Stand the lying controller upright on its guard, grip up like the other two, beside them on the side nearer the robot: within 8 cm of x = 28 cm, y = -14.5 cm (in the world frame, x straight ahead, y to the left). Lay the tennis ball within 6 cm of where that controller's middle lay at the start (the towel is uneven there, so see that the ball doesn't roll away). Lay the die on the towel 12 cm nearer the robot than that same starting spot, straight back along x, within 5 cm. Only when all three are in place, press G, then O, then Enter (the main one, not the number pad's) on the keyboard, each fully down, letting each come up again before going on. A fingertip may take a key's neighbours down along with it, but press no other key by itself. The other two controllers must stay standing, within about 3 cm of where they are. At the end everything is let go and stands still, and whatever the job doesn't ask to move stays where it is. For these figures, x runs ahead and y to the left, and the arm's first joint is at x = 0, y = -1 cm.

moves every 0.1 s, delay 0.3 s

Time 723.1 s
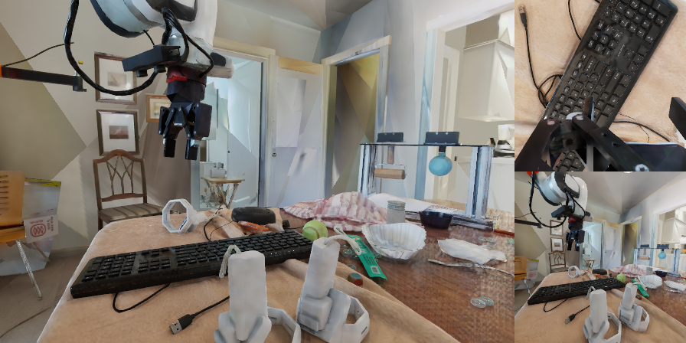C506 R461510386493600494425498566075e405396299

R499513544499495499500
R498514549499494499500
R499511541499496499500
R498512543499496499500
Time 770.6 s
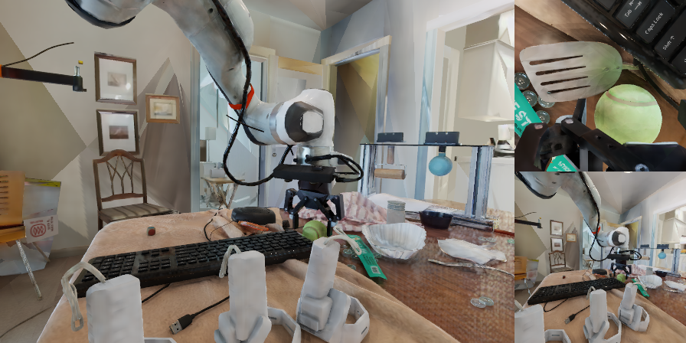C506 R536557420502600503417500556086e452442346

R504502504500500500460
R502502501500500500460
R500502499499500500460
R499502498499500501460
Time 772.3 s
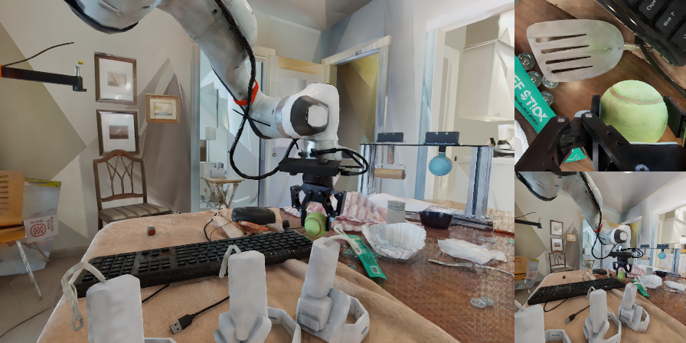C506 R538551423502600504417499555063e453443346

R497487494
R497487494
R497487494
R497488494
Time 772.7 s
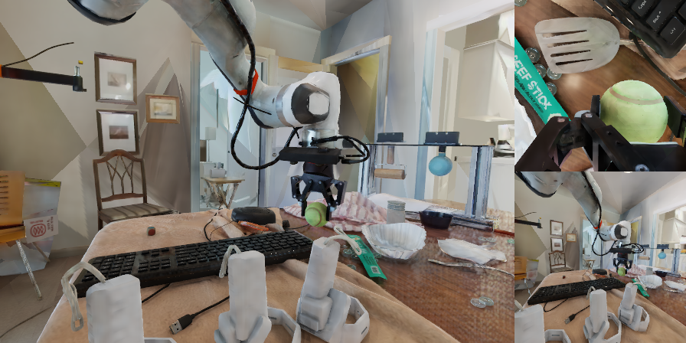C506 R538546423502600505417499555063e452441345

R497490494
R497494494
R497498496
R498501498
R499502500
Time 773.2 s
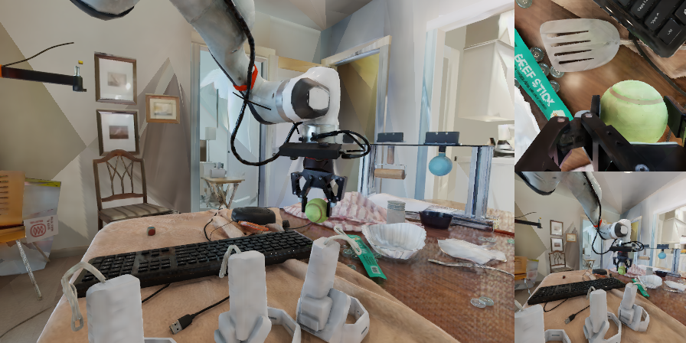C506 R538543422502600505416499555063e452439344

R500502502
R502501503
R502500503
R503500502
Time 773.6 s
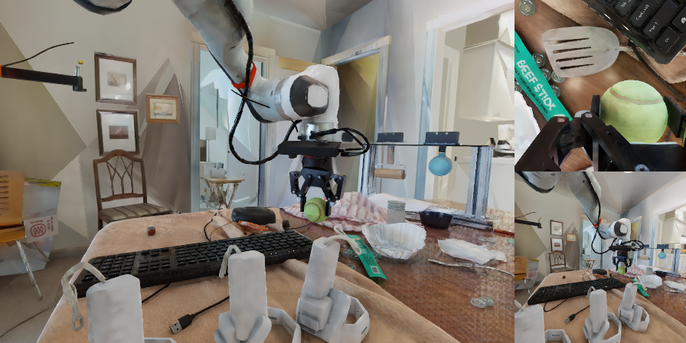C506 R537543421502600504416499555063e451438344

R503500502
R503500502
R503500502
R502500502
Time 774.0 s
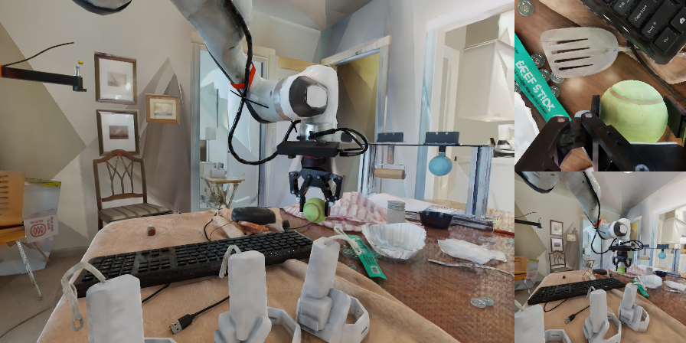C506 R537543421502600503417500555063e451438344

R502501502
R502501502
R501501501
R501501501
hold
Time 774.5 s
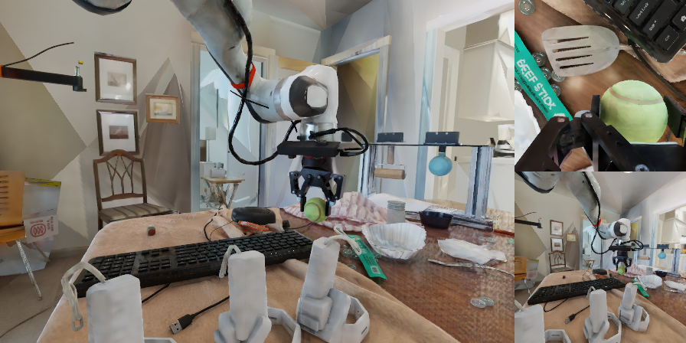C506 R537543421502600504417500555063e451437344

R498498502
R494496503
R484490507
R474484510
R462481511500499500490
R453480510500498500490
R453483506
R451487504500498501490
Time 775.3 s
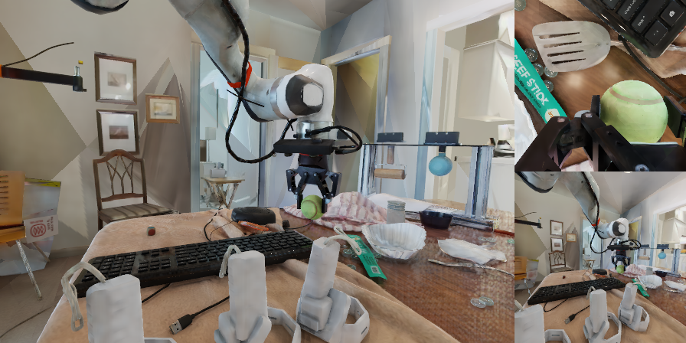C506 R534541424503600504417500555063e449436345

R450491503500497501490
R448493504500497501490
R446495505500497501490
R445495506500496501490
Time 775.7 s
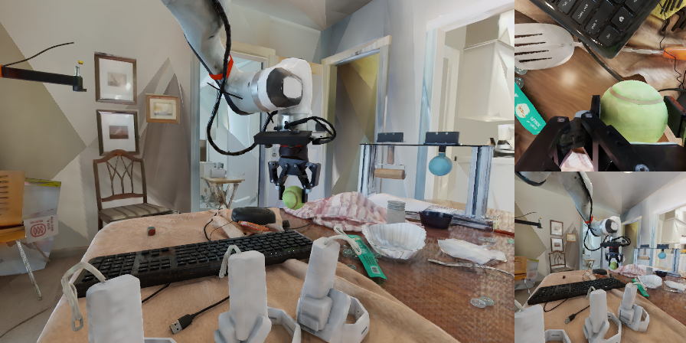C506 R521537430504600504415501553063e442430345

R445496506500496501490
R459496502
R460496502500497501490
R458496503
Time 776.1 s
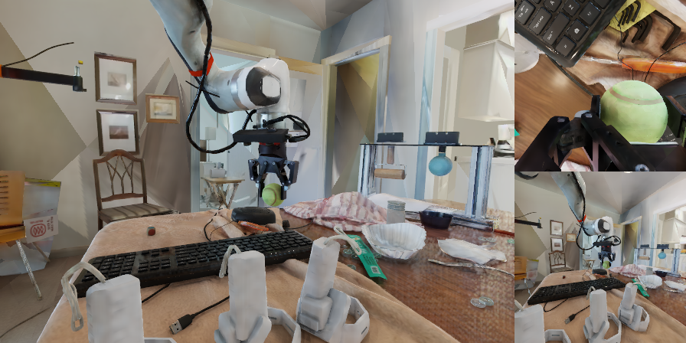C506 R507536435503600504413501550063e437426345

R453496505501497501490
R462496503
R460496503500497501490
R458495503500497500490
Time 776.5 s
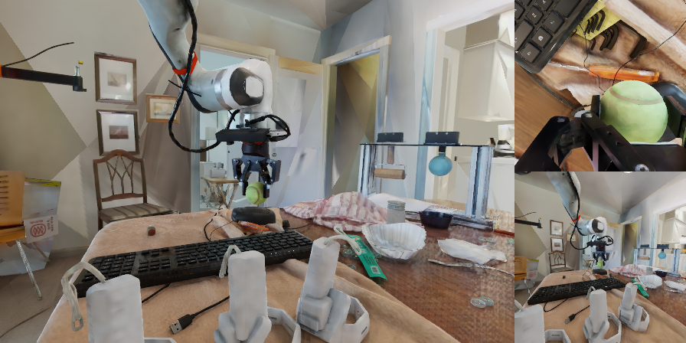C506 R498536437503600504412501548063e433423345

R453495506500497500490
R462496503
R461498503501497501490
R460499503501497501490
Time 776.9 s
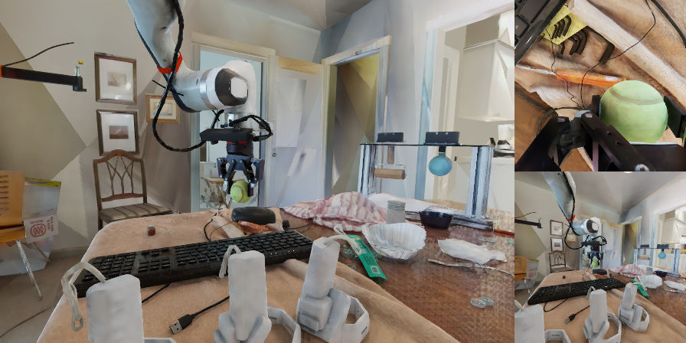C506 R485536441503600504411501545063e429421345

R459501504500497501490
R455506505
R454512507500498500490
R462512504
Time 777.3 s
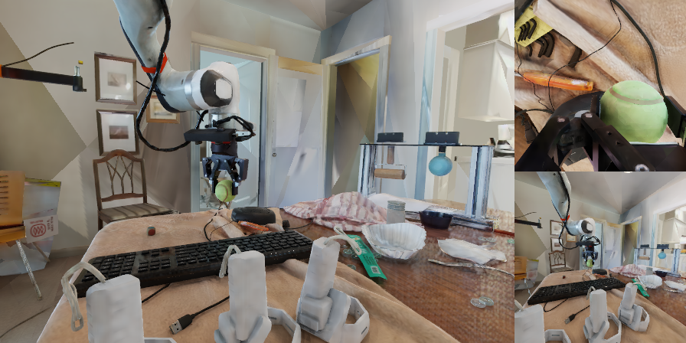C506 R476536444503600504410501543063e425420345

R467521503
R473526503500499501490
R480526502
R484527502
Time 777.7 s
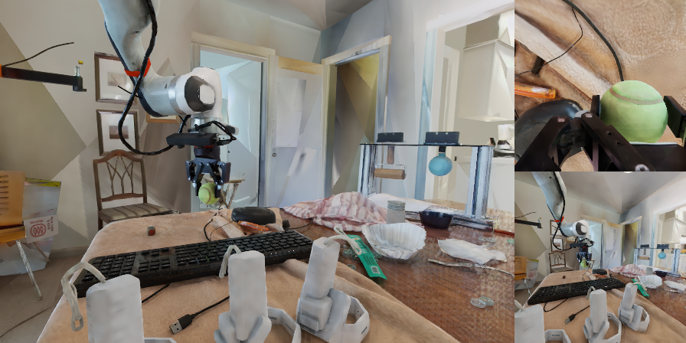C506 R462540447503600504409501541063e422420347

R487526502
R488523502
R491517502
R492515501
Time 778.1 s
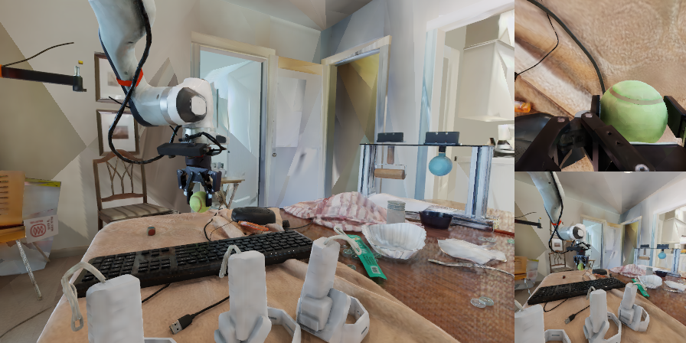C506 R457547448502600504408501540063e421422349

R494513501
R495512501
R495511501
R495511500
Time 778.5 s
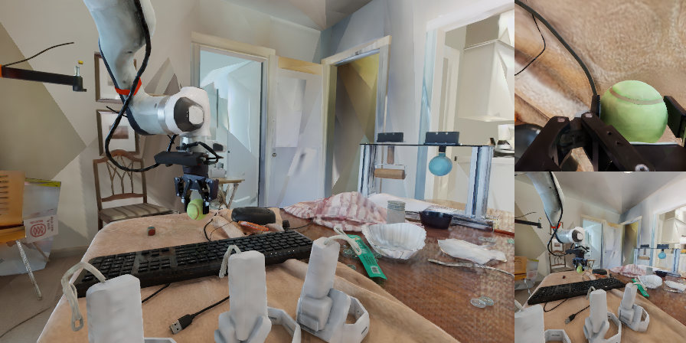C506 R456552449503600504408501540063e421424351

R495512501
R496510501
R496508501
R496507501
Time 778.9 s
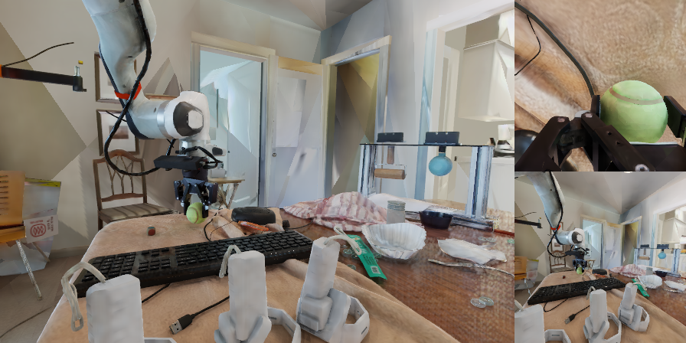C506 R455555449503600504408501540063e421425352

R496505501
R496504501
R496503501
R496502501
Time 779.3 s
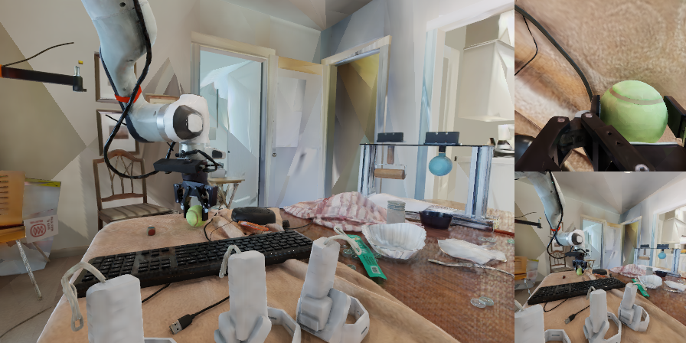C506 R455556449503600504408501540063e421426353

R497502501
R498501500
hold
hold
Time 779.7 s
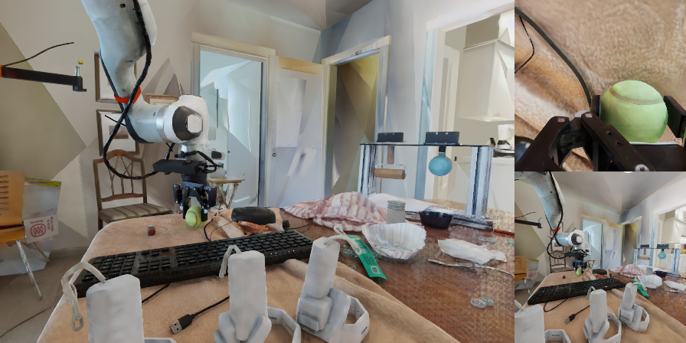C506 R454557449502600504408501540063e421426353

hold
R501500499501500500523
R501500500501500500523
R501500499500500500523
R500500498500500500516
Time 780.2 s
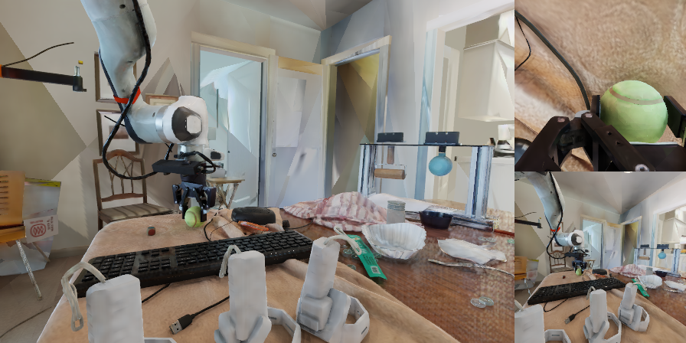C506 R454557449502600504408500540063e421426353

R499500498500500500506
R499500498
R499496499
R500492499
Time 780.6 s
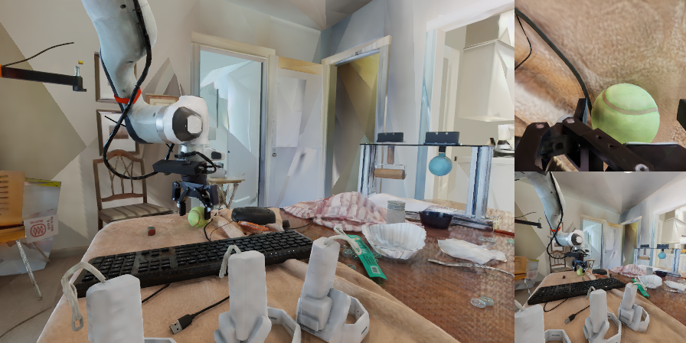C506 R455557449502600505409500540086e421426353

R500482499
R501472499
R504460493
R507452486
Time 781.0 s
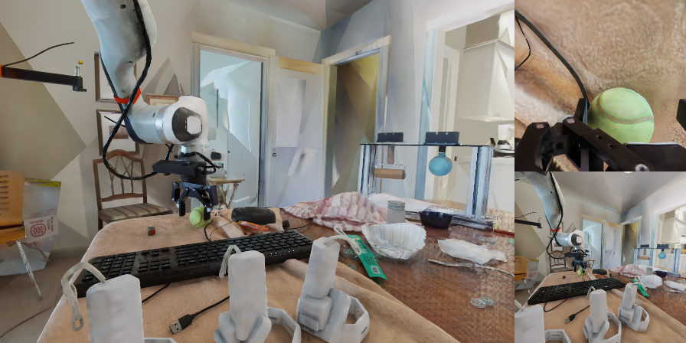C506 R454557449502600505409500540086e421425353

R513449474
R518449465
R522458457496501502460
R524466453495503503460
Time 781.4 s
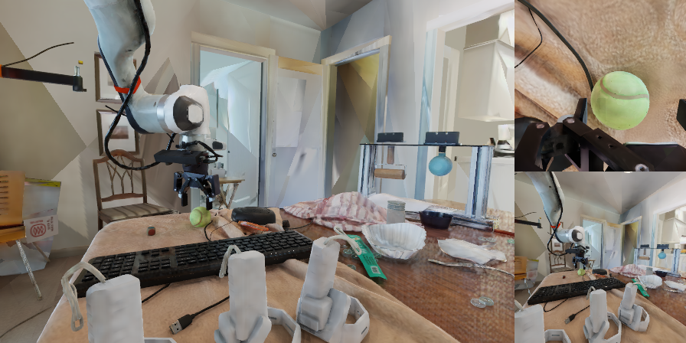C506 R456548450503600507409500541086e421422349

R519476460496503503460
R518483461495506504460
R517488461494510506460
R517492461492515508460
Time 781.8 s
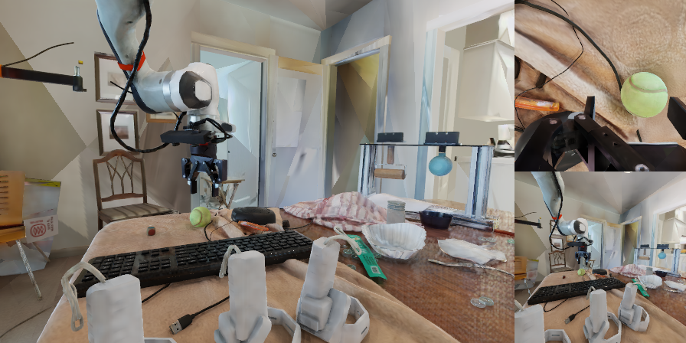C506 R464537441502600505410500544067e422415342

R518494463492520509460
R518496465491523509467
R517496468491524510477
R518496471491524510487
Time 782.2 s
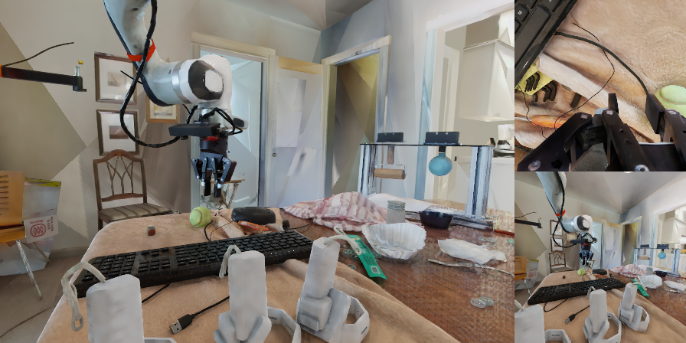C506 R471535430498600499416499554028e424413338

R519497474491524510500
R520499476491524510500
R521501478491524510500
R521504479492523510500
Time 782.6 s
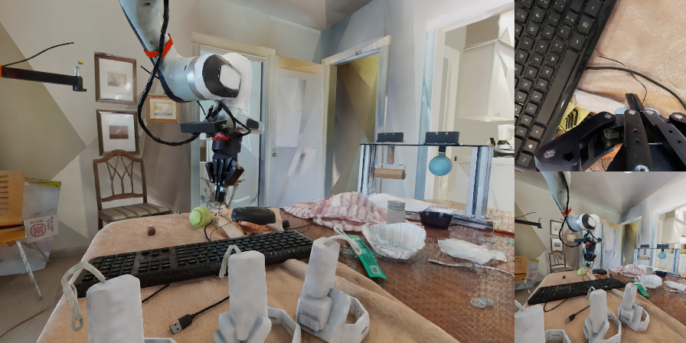C506 R477535418489599491431499572000e427413336

R521506480492522509500
R521510481493518508500
R520512481494515507500
R514509490496510505500
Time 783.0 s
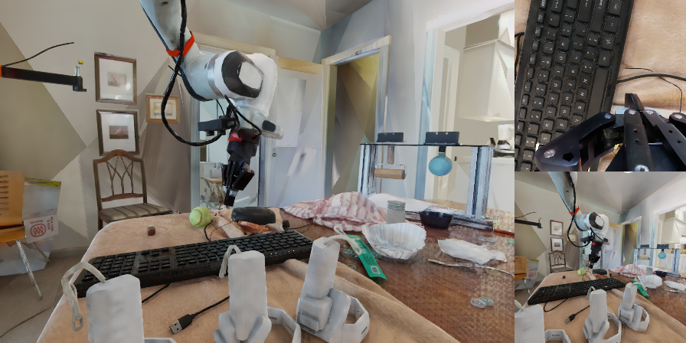C506 R484536408479597486450501587000e431415336

R511510493498506504500
R509510495499504503500
R509509496499503503500
R508507498500502502500
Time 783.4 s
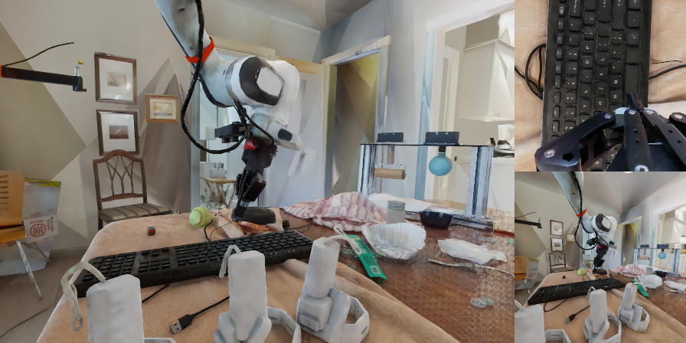C506 R490540401472595484462504593000e435418337

R508507499
R508506500
R508506501
R508506502
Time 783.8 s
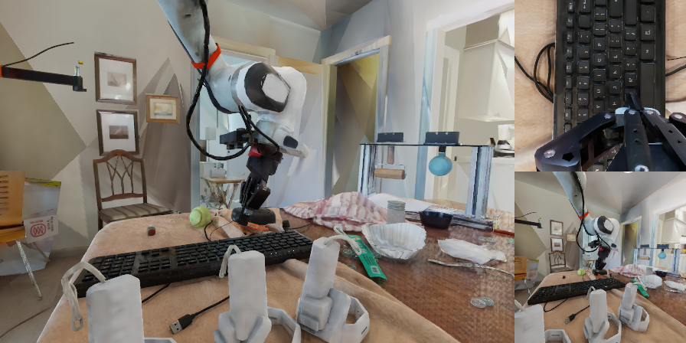C506 R492544397471594483465506593000e437419338

R507505502
R507505502502499502500
R507505502502499502500
R506504503503499501500
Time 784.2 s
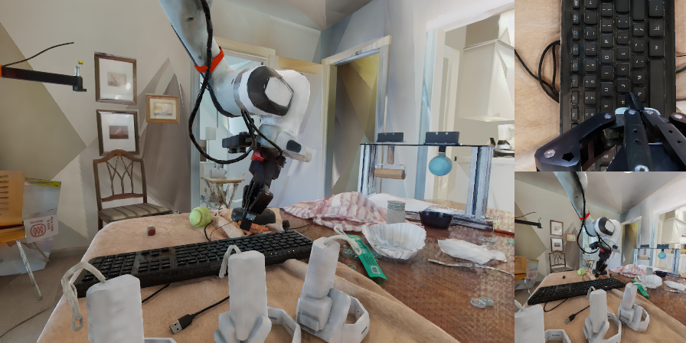C506 R494546395471594483466506594000e438420338

R505502505503499501500
R504500506503499501500
R503499506
R503499506
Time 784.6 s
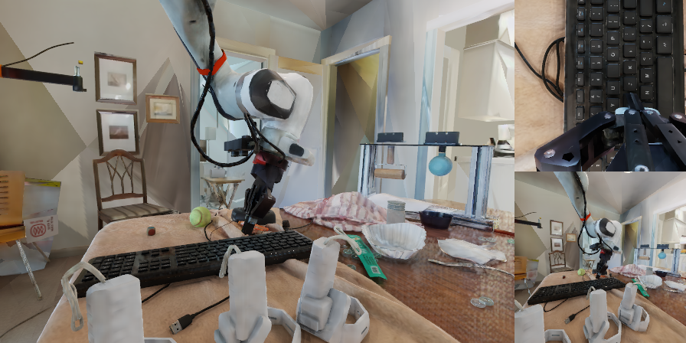C506 R495547394470594483466506594000e439421338

R503499506
R503499506
R502500505
R501500504
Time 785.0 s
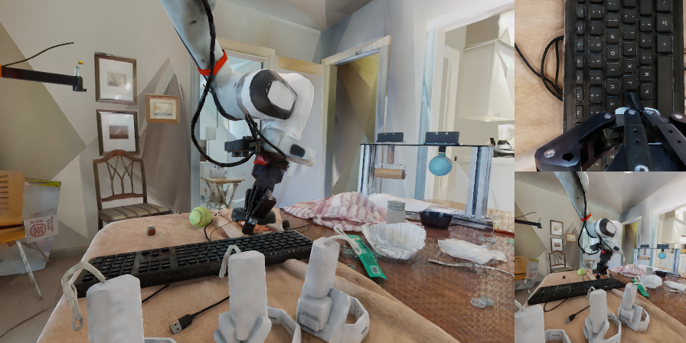C506 R495548394470594484465505594000e439421338

R499500502
R499500501
hold
hold
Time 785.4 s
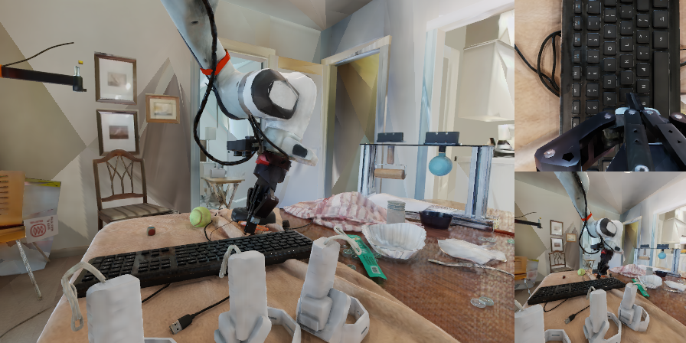C506 R496547396470594485465503594000e439421338

R499499498
R499499498
R499499499
R498499499
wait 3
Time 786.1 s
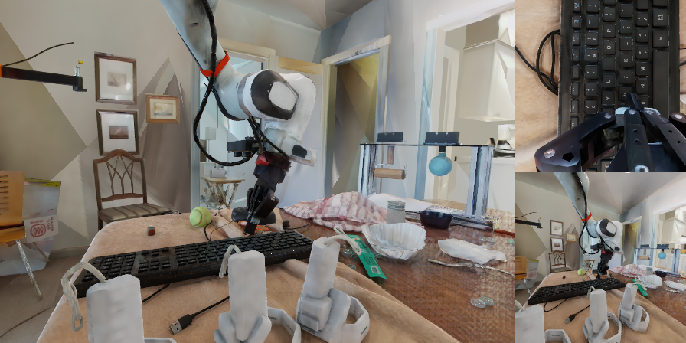C506 R496548396470594485465504594000e439422339

hold
R501502501
R502505501
R503506502
R504509502
R505511503500500499500
R505511503
R505512503
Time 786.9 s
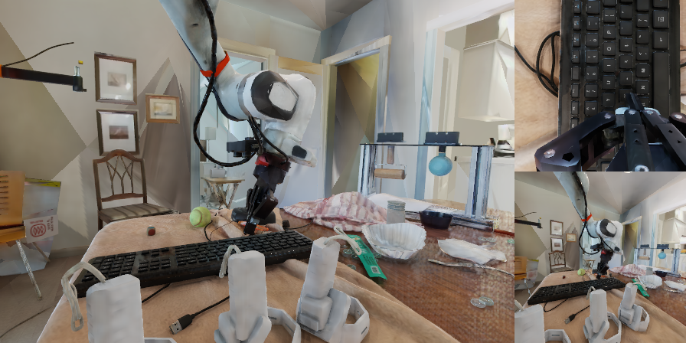C506 R496548396469594485465504594000e439422339

R505512503
R504512503
R505513503
R505514503
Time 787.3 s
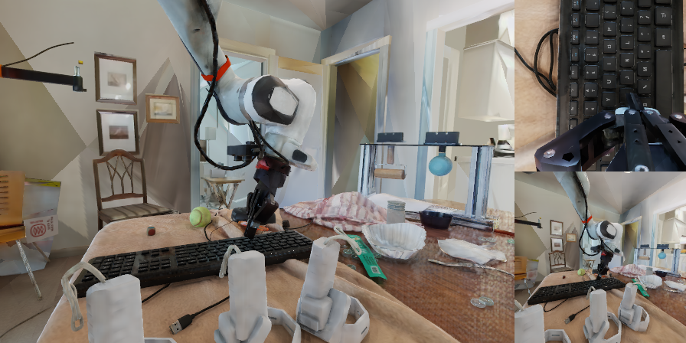C506 R496550396469594484465505593000e440423340

R505513503
R505514503
R505516503
R505518503
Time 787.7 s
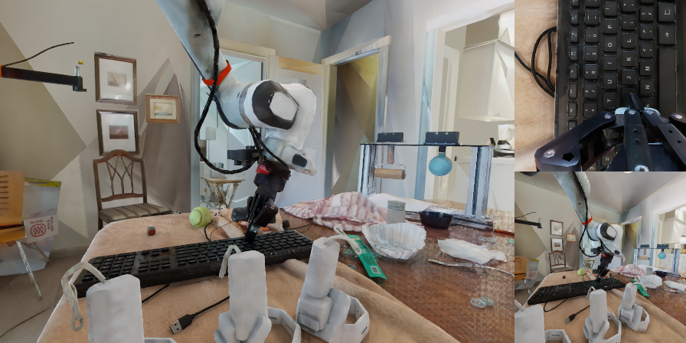C506 R496552395469594483465505593000e440424341

R505521503
R500500500500500500500
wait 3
R500497500
R500494500
R495489497
R491484493
R481485485
R473488480
R471491478
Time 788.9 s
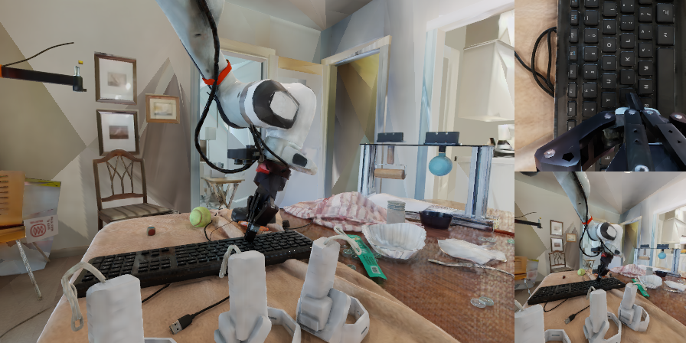C506 R496552396469593483465505593000e440424341

R472495478
R476497480
R479498482501500497500
R482499484501500497500
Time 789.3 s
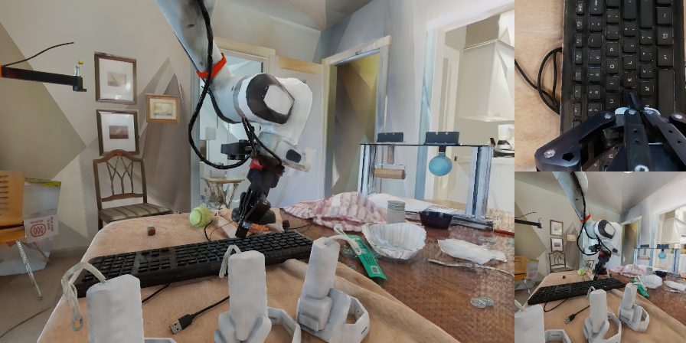C506 R491549393467593483465505593000e438420338

R485498486501500496500
R488498488501500496500
R489497489500500496500
R489497489500500497500
